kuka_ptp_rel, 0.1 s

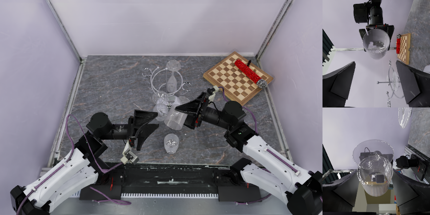R joints 34 50 31 18 -33 93, 179 -36 307, 39 92 -1, -6 2 -100, 68. L joints -39 36 29 7 50 91, 138 52 311, 1 -100 0, 1 0 -100, 90. Camera -167 9 952, 50 3 -87, 1 -100 -3

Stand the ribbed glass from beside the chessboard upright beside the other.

R: GRIP(56.1)
L: PTP_REL {A1 -1.59, A2 2.64, A3 1.09, A4 1.23, A5 -1.26, A6 -0.50}
